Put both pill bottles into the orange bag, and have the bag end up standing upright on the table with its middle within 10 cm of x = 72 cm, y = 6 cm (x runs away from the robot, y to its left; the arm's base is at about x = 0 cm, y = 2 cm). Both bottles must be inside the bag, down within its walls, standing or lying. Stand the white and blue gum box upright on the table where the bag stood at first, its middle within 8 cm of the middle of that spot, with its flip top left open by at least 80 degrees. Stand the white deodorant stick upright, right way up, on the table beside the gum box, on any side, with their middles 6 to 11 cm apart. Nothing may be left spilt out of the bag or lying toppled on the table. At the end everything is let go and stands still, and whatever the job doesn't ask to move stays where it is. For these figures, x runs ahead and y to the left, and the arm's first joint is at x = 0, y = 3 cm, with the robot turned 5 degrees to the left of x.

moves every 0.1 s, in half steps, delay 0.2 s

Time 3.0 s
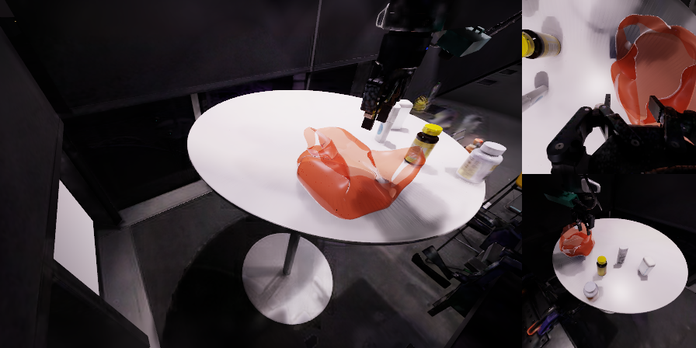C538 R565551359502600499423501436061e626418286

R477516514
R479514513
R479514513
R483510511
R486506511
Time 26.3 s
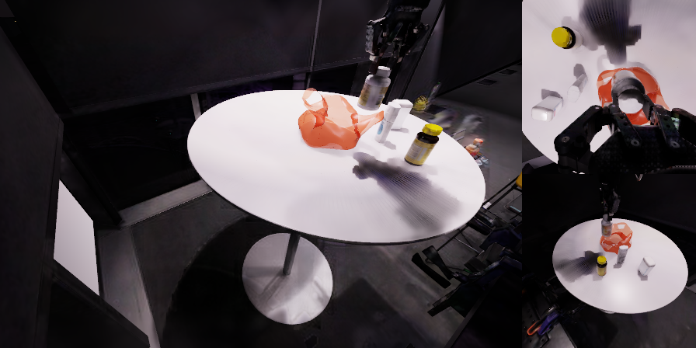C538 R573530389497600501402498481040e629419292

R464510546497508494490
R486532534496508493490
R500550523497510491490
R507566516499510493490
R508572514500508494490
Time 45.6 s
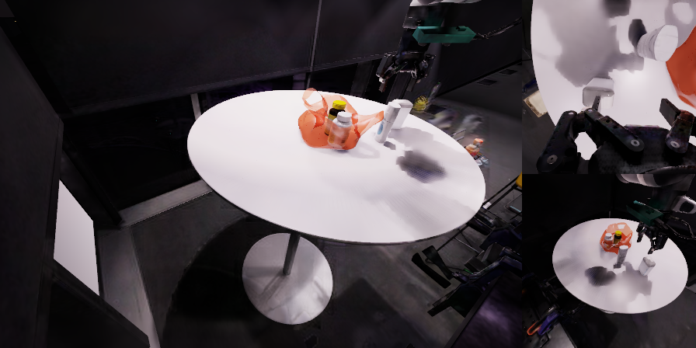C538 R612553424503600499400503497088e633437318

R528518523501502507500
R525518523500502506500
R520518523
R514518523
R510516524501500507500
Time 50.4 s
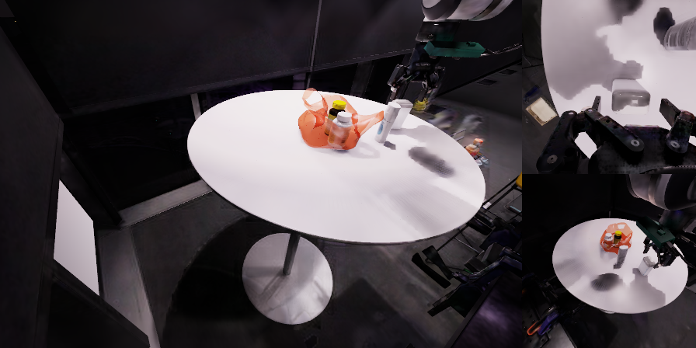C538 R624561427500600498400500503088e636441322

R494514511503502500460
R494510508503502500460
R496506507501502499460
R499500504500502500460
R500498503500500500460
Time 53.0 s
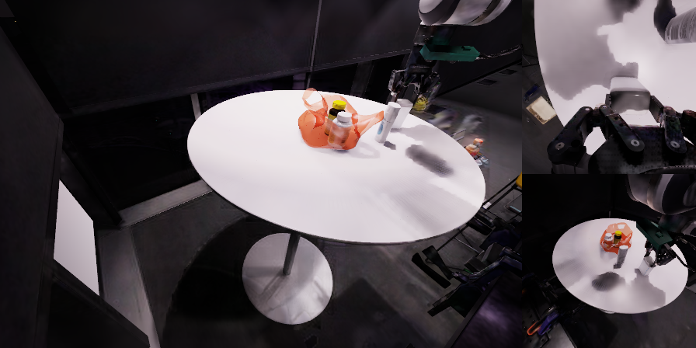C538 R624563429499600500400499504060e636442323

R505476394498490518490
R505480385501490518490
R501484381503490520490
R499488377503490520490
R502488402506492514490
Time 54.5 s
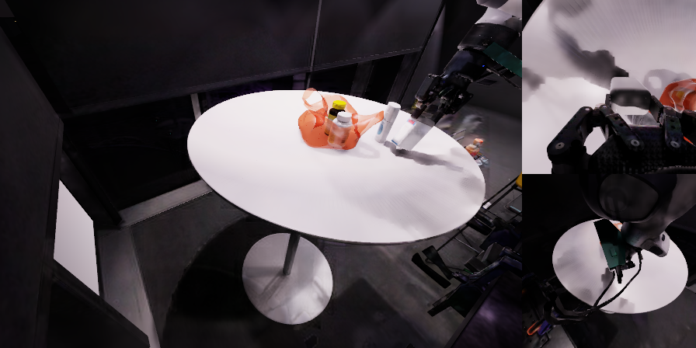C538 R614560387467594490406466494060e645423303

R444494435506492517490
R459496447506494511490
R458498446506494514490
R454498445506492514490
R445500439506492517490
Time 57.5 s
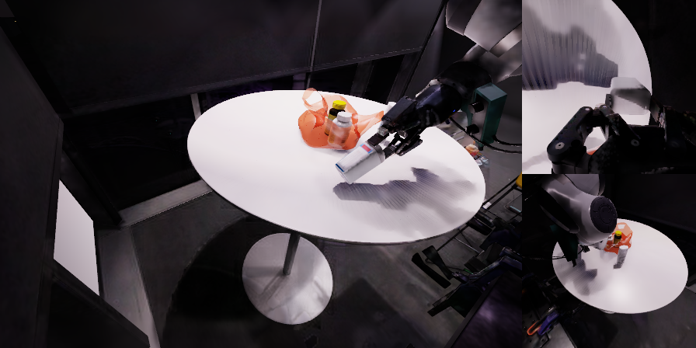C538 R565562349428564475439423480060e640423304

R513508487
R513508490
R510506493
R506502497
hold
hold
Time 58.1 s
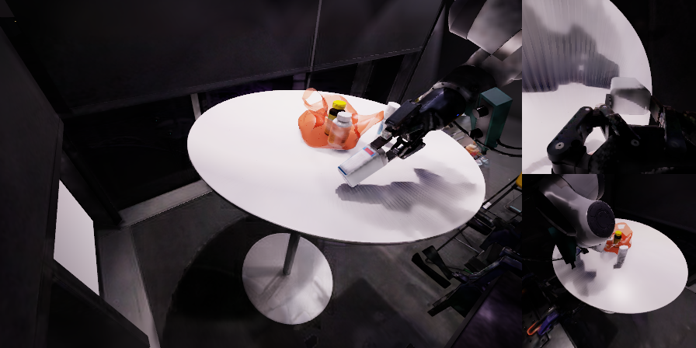C538 R566563347427563475440423480060e641423304

hold
hold
hold
hold
hold
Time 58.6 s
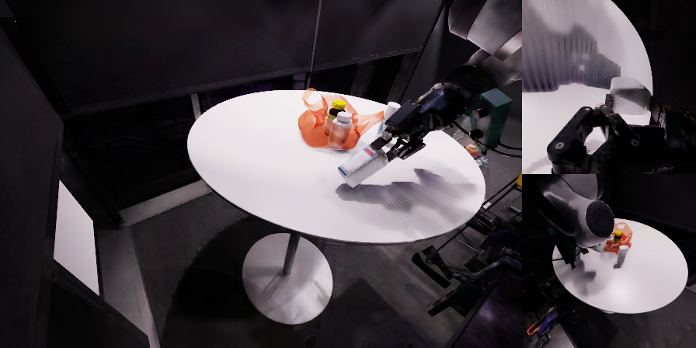C538 R566563347427564475439423479060e641423303

hold
hold
R508506503
R517512506
R525516509
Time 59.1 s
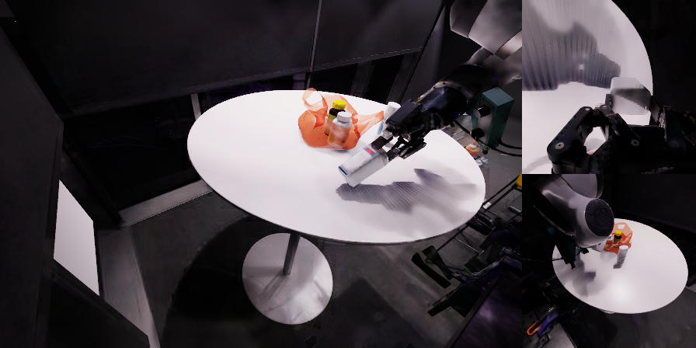C538 R566563347427564476439424479060e641423303

R531520511
R535522513
R537526512
R537528512
R535532510497496503490
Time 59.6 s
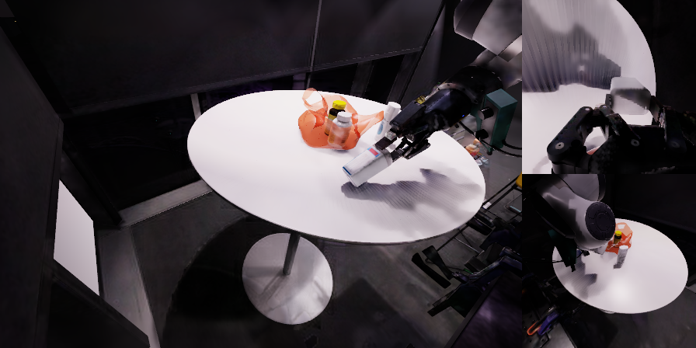C538 R570564349427565478438424480060e642423303

R537532509496494501490
R537534509496494501490
R538538510496492501490
R538540510497492503490
R528536506497492503490
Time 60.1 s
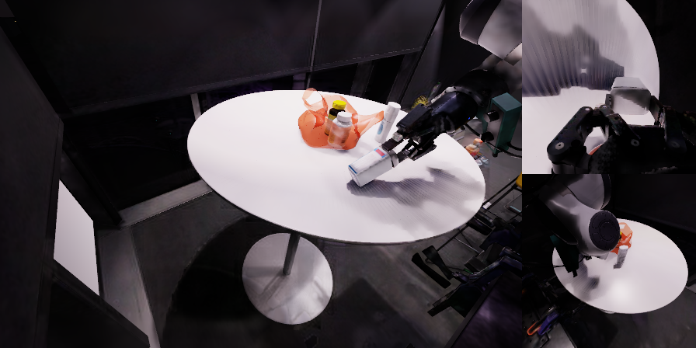C538 R575566351427565479438424481060e643424305

R516530504497492503490
R506508506501492487490
R503492509506492472490
R501478507512494458490
R499464504513496448490
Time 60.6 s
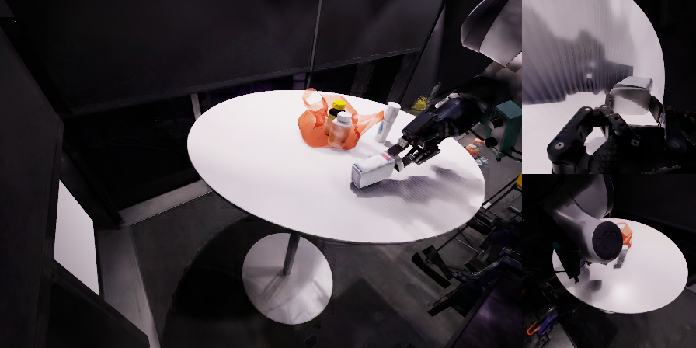C538 R580569351429567479436426479060e644424305

R499456496516496445490
R501456490516498445490
R503460489516500445490
R504466490516502445490
R504470493516502445490
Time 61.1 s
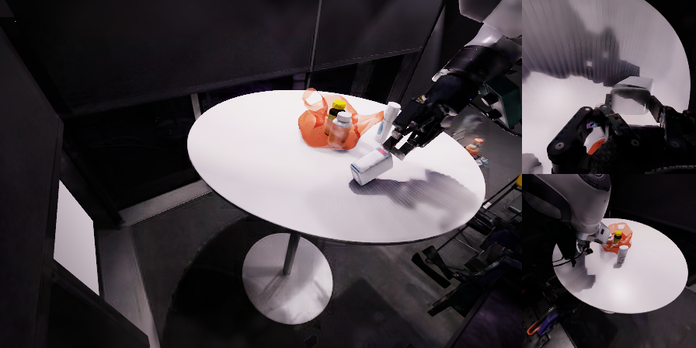C538 R578564352453587485418450471060e637418293

R503472494516502445490
R503478497517502446490
R501482501517504446490
R500488500517504446490
R499488504517504446490
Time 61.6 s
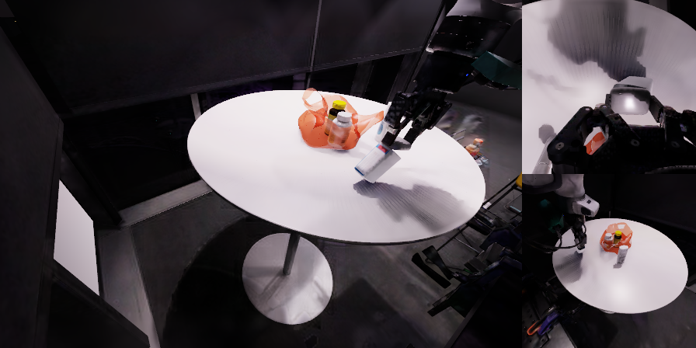C538 R576558350485599495407484467060e634415282

R497488508516504445490
R494490514516504445490
R494496520517504444490
R493504524519504442490
R493510527519504442490
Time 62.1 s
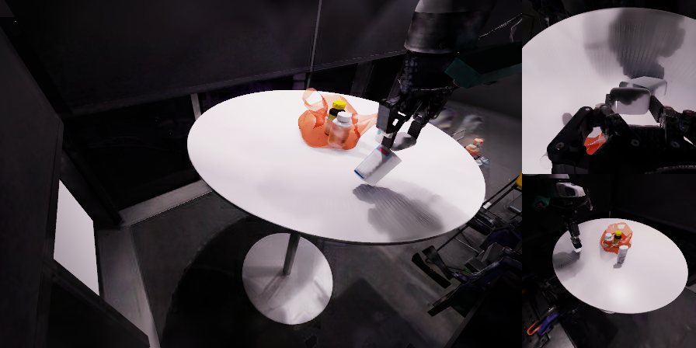C538 R575554346517598506407518467060e630415279

R491514531519504442490
R490514532520502441490
R490514535520502441490
R487514535523502441490
R486512537523502441490
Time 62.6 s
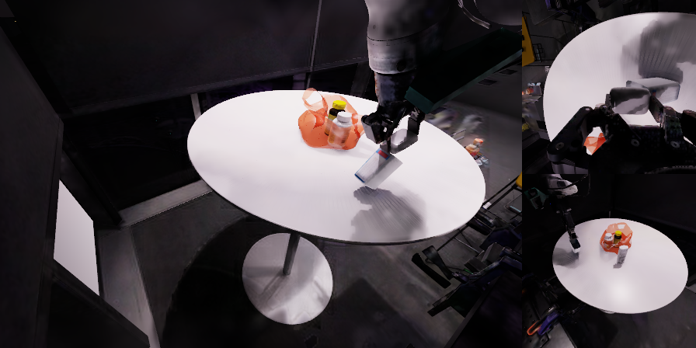C538 R573553344547587515418550471060e620420284

R484512538524502439490
R484512538524502439490
R487512538520502455490
R488514540516502470490
R496510541513502482490
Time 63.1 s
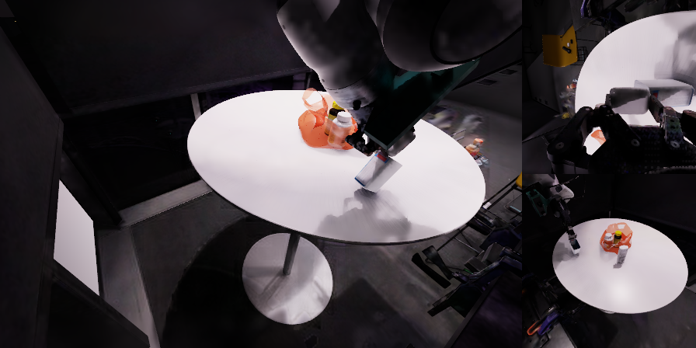C538 R571552343572565523439576477060e606430289

R501510541511500489490
R486510534510500490490
R470512524510500490490
R455514511507500493490
R446514503507500493490
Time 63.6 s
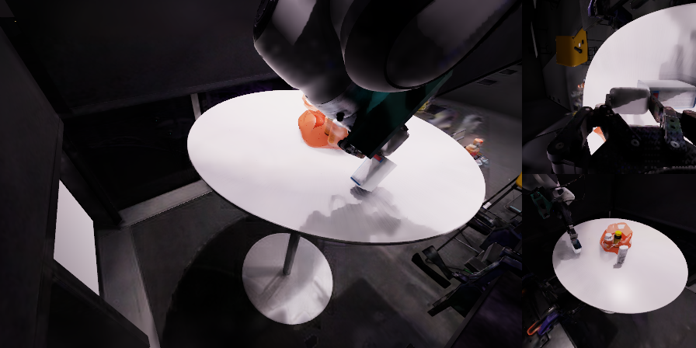C538 R569553345577559525444581480060e600435291

R460514503504500493490
R466514503504502493490
R472514503504502493490
R475514503503504494490
R482512504503504494490
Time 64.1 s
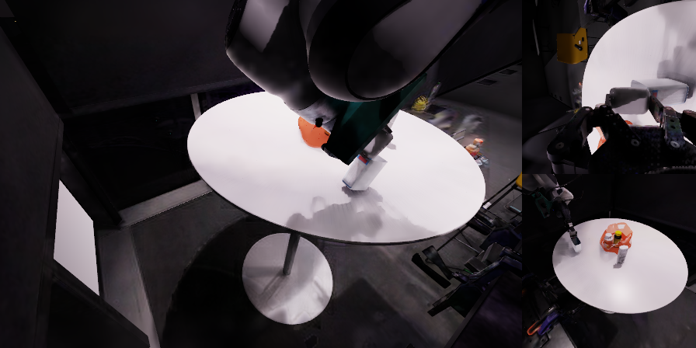C538 R561554344577558527445581480060e595439291

R483512503503504494490
R484512501503504494490
R484512499503504494490
R483514497503504494490
R483514497501504496490
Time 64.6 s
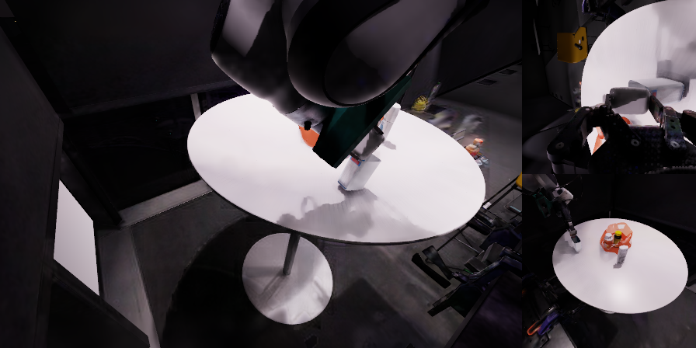C538 R557554344577558527446582480060e593442291

R487512499501504496490
R493510499501504496490
R497508500501506496490
R500508500501506496490
R503508500501506496490
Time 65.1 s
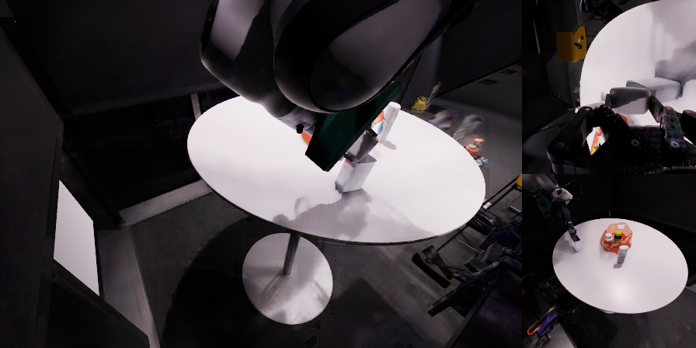C538 R555555343577558528446582480060e591444291

R503508500501506496490
R501510499
R501510499
R501508499
hold
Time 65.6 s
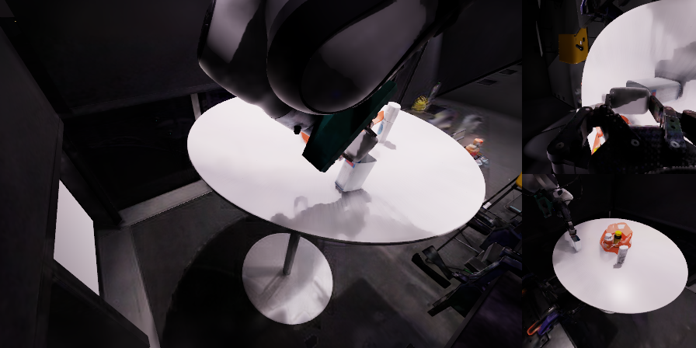C538 R555556343578556527447583482060e590446291

hold
hold
hold
R501500501500498500529
R501500501500498500529
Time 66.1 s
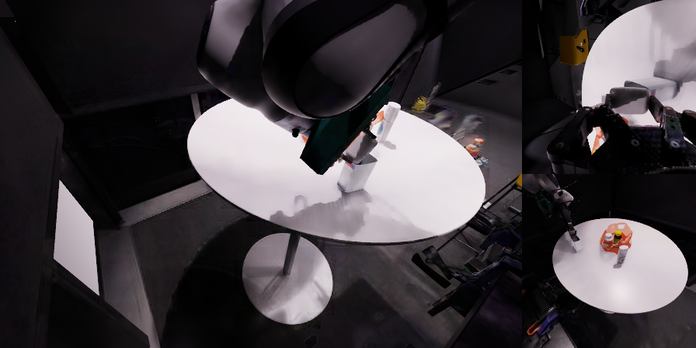C538 R555556343579556526447583483060e590447292

R501500501500498500529
R501498501500498500522
R500498500500498500512
hold
hold
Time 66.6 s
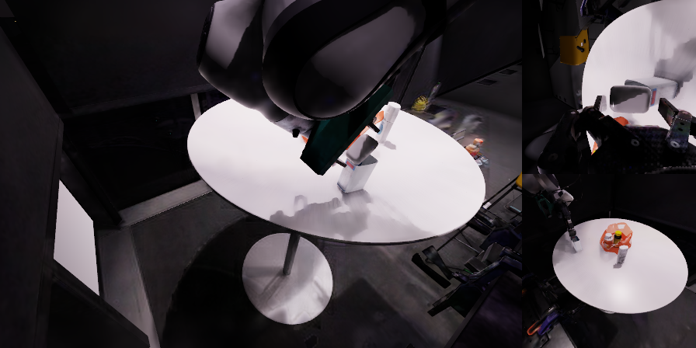C538 R555556343579556526447583483086e590447292

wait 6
R494490500494500514500
R487480499490498530500
R490472496484500544500
R497466491480500551500
R509468489479500552500
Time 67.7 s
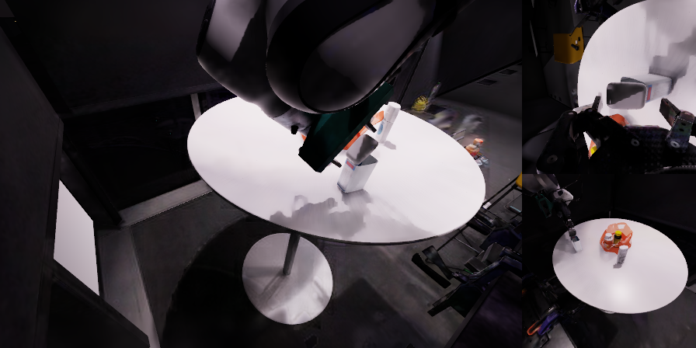C538 R552557344574562526441579481088e592444291

R514476486479500552500
R518484485480500551500
R518490482480498551500
R518494482480498551500
R516494482480498551500
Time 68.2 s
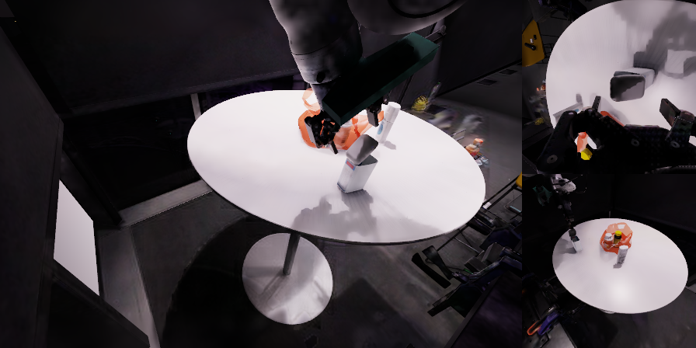C538 R551553345550585517419553474088e607429290

R517502483481498549500
R516512485481498549500
R500524480483498548500
R486530477484498547500
R458516471489498534500
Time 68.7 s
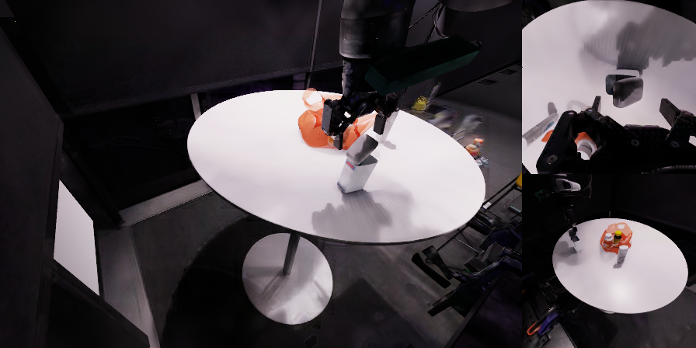C538 R553555345520598506407521470088e619421287

R435498466491496525500
R421484463496496516500
R417482464496498510500
R415480471497498506500
R414482476
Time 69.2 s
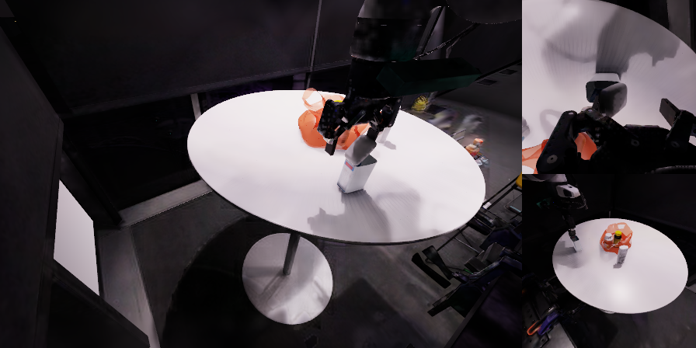C538 R546558340502600501405502468088e621420287

R434490481496504501500
R452454486493504499500
R469416491493504499500
R476422496494504497500
R486440494
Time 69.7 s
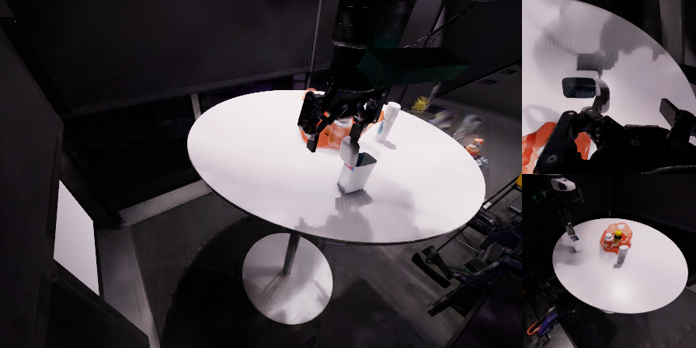C538 R535553337499600502406500467088e619420286

R493466490
R496486490
R496494490494502500500
R496494490494502500500
R494494494
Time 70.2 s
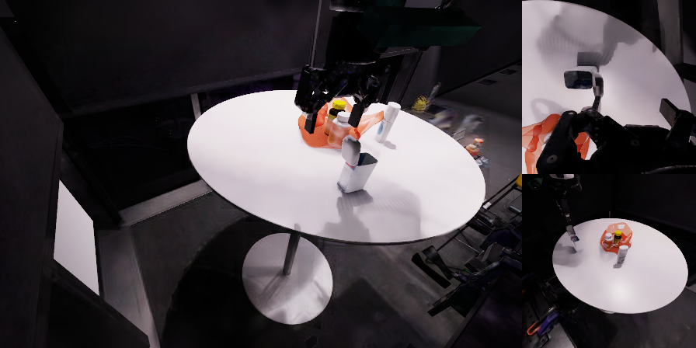C538 R534545337500600502405501468088e621419283

R494494497
R496496501
hold
hold
hold
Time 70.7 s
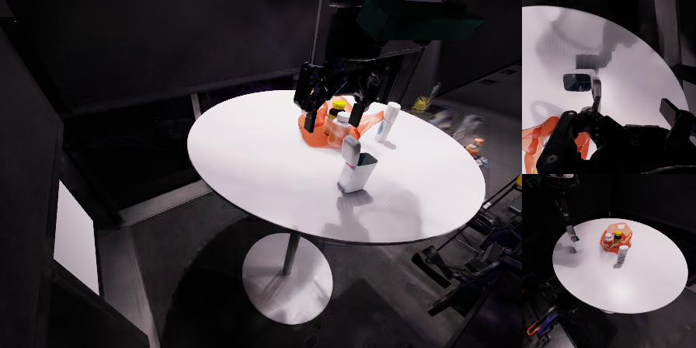C538 R533544336500600500405500469088e621419283

hold
R520498520500502500460
R541492541500508500460
R541492541500508500461
R552490550500510500471
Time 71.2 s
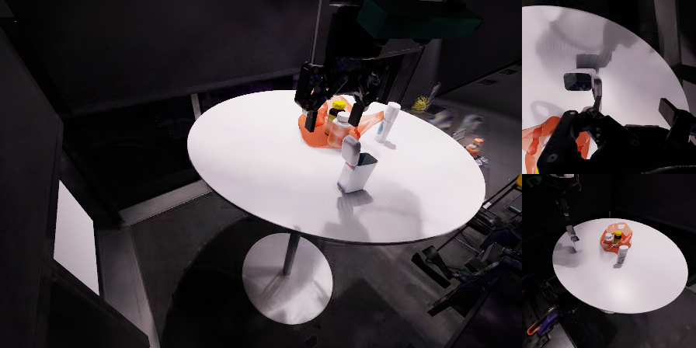C538 R534544337500600500405500469081e622419283

R562486554501510499481
R570484560501512499490
R577486564503512500500
R580490564503512500500
R580492561503512500500
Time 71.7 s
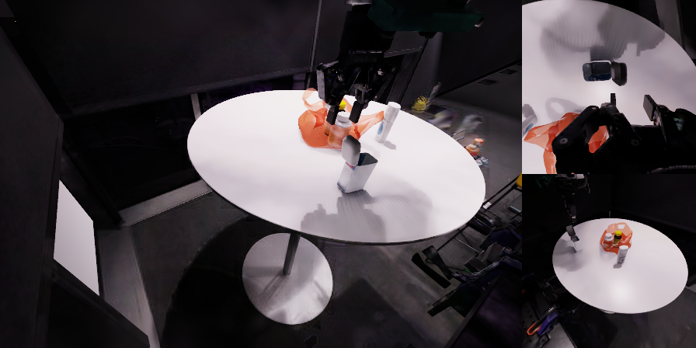C538 R543543348500600499403499476046e624418285

R582498560501510499500
R580502558501510499500
R580504558501510499500
R579510557503510500500
R577514558503510500500
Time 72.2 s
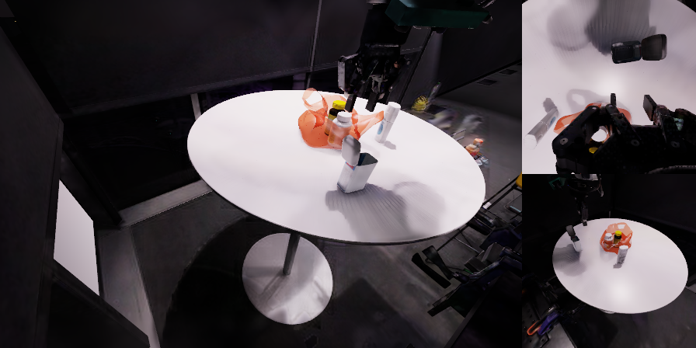C538 R556543362500600499401499483046e628418288

R573520560503508500500
R572524564503508500500
R569526567503508500500
R565526571504510501500
R562524577504510501500
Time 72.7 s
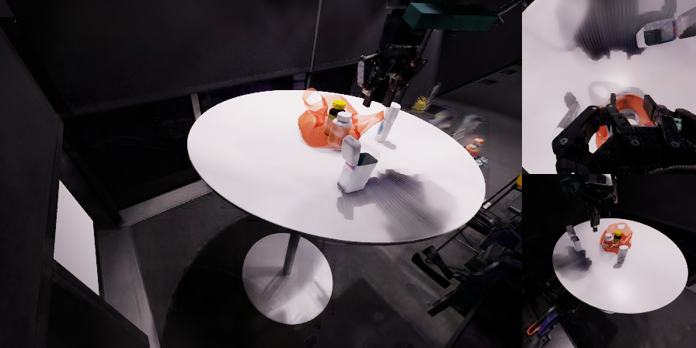C538 R571545373501600498401500490046e631419291

R560522581504510501500
R559522582504510501500
R560522584504510501500
R560520581504512501500
R555520575504512501500
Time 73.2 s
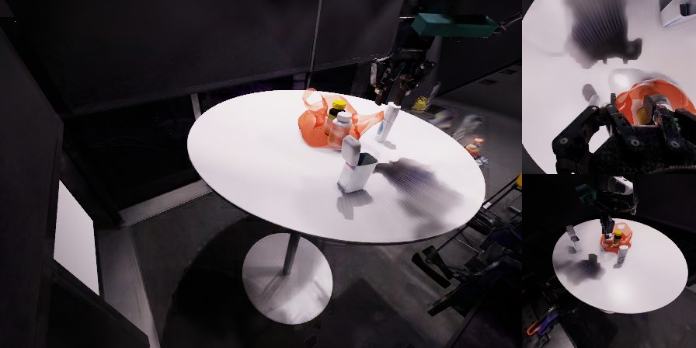C538 R584547385501600498400501497046e633421296

R535516555504508501500
R528514548503506500500
R524512544503506500500
R524510541503506500500
R527508538503506500500
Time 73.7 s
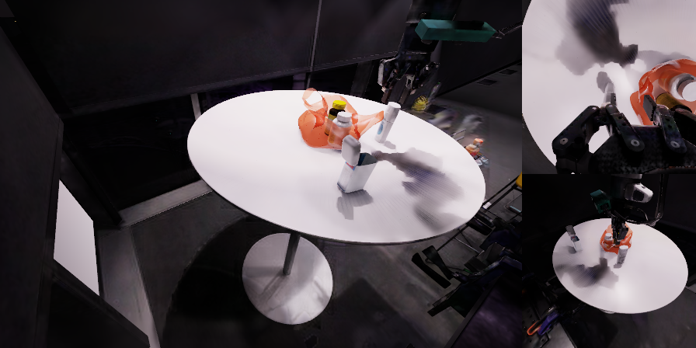C538 R594550395500600498400500503046e634423302

R522508531
R518508527
R515508524
R515508524501502499500
R517506523
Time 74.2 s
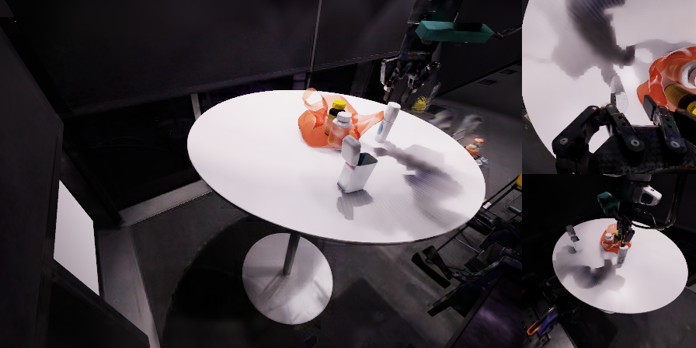C538 R598550400499600499400499506046e635425304

R517506523501504499500
R514506517
R510506513
R507506510
R506504509
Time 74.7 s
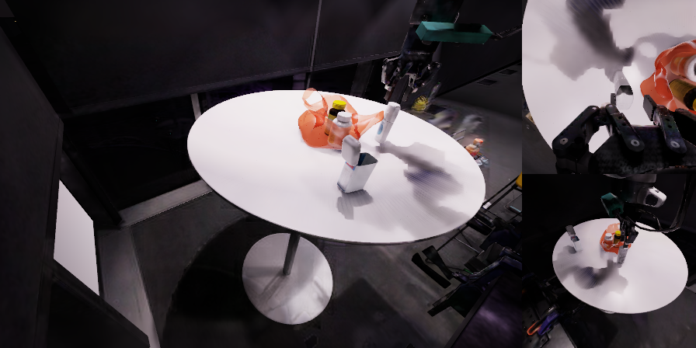C538 R600550402499600500400499508046e635426305

R504504507
R504504507
R501504504
hold
hold
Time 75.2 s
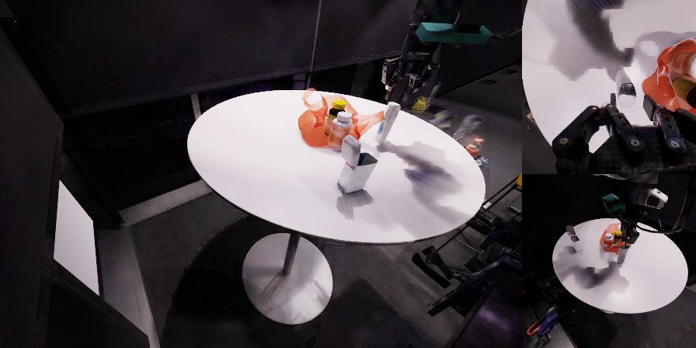C538 R601551403500600500400500508046e635426306

hold
hold
hold
hold
R501514499
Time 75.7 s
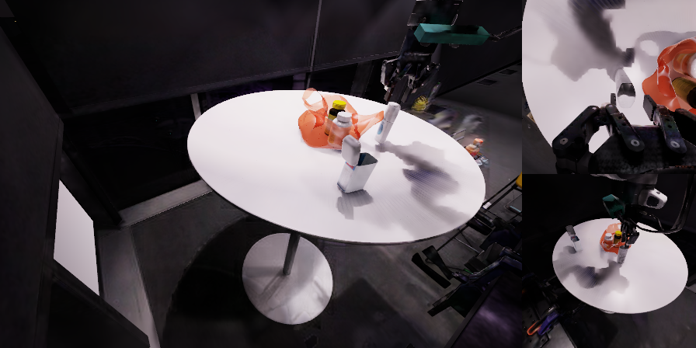C538 R600551403500600500400500508046e634426306

R501524499
R501532499500498500500
R501528501
R500526506
R499522507
R499522507
R499522507504498501500
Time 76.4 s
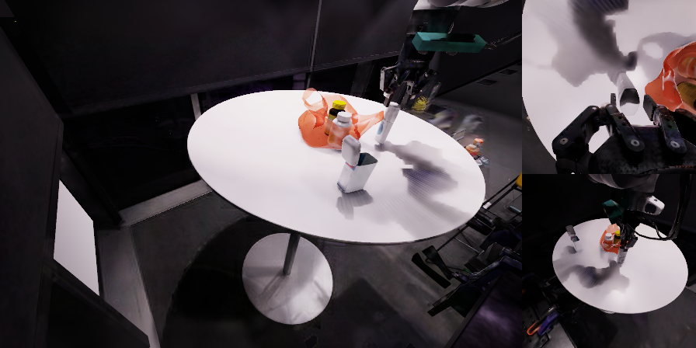C538 R601556402500600498400501507046e634428308

R500522508
R500522508
R499516507
R499510507
R499506507
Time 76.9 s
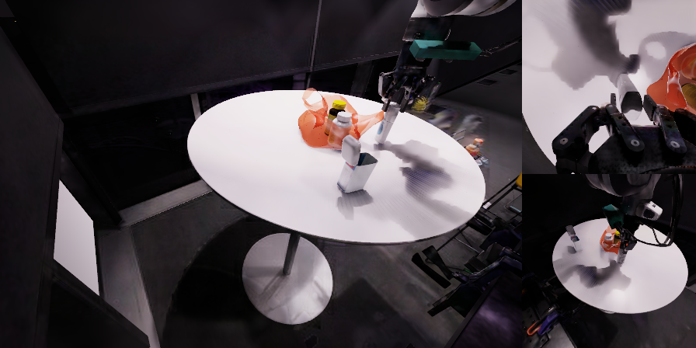C538 R601559403500600498400501507046e634429310

R499502507
R499502507504498501460
R499502504503498500460
R499502501503498500460
R500502500503498500467
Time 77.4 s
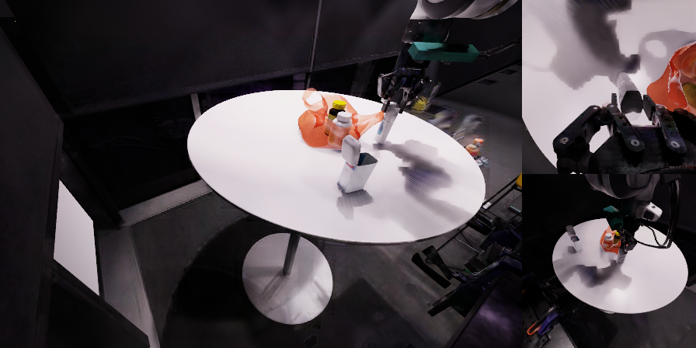C538 R601560403500600499400500507039e634430310

R501502499501498499471
R501502496500500500471
R501502496500500500471
R501502496
R503502494
R503502494
R503502494
R503502494
R503502494
R503502494
R503502494
R503502494
R503502494
R503502494
R503502494
R500474483
R497446472
R492426446
R485408422
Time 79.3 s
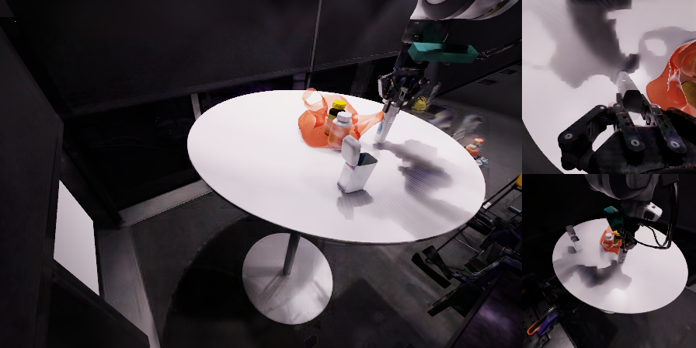C538 R601560404500600500400500506029e634429309

R472420401
R464440389
R461460392496506499490
R454478399496506499490
R447490409497508500490
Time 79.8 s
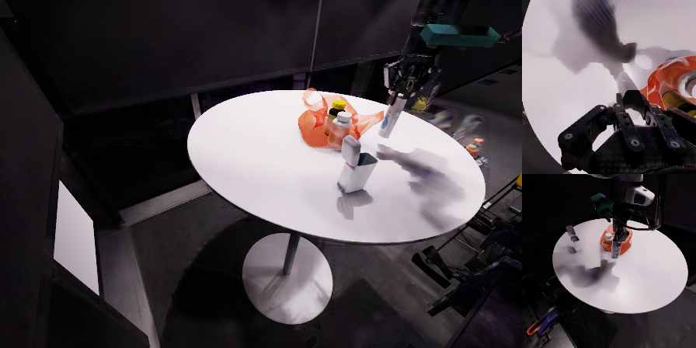C538 R596550393500600501400500503029e634422300

R442496416499508501490
R454496436501508501490
R447496446501508501490
R437496453501508501490
R425496453501508501490
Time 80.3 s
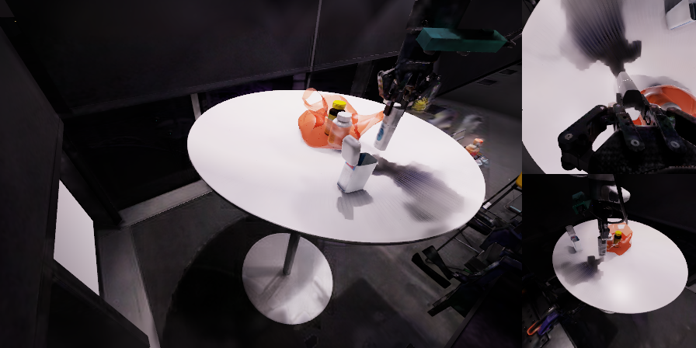C538 R586552378501600499400501502029e632419293

R437494464501508501490
R431498470501508501490
R428502476501508501490
R424506480500508500490
R435506488500508500490
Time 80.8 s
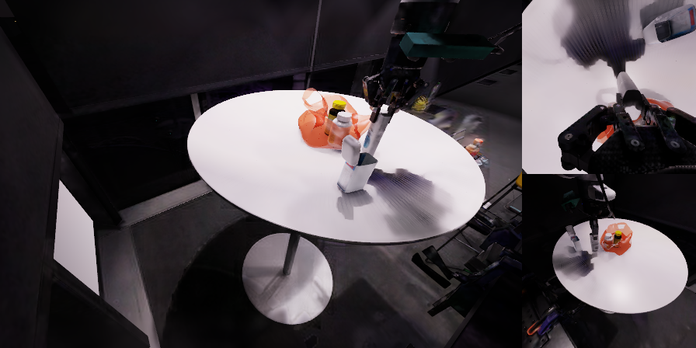C538 R574553370500600500400500503029e629419292

R441508497500506500490
R449508503500506500490
R455508505501506499490
R458506505501506499490
R462504507501506499490
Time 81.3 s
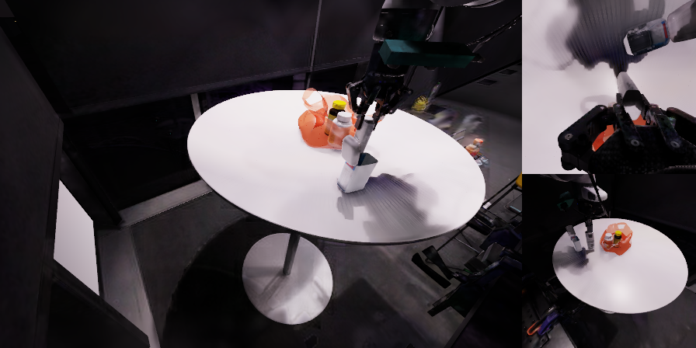C538 R564556366499600499400499503029e625421293

R469500508501506499490
R474502511501506499490
R477504511501506499490
R479506510501506499490
R477508508501506499490
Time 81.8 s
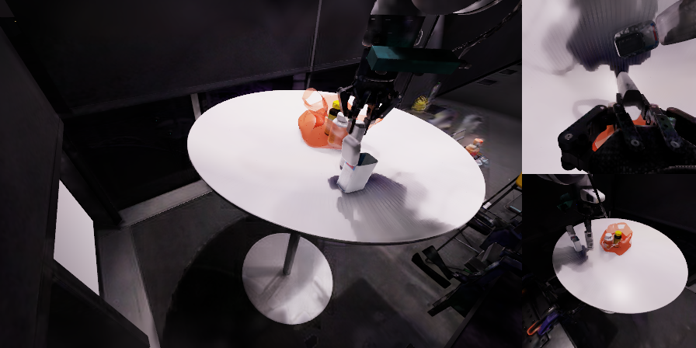C538 R560558365499600499400499503029e623423294

R480504508501506499490
R482500510501506499490
R486498511501506499490
R487498510501506499526
R487498510501506499526
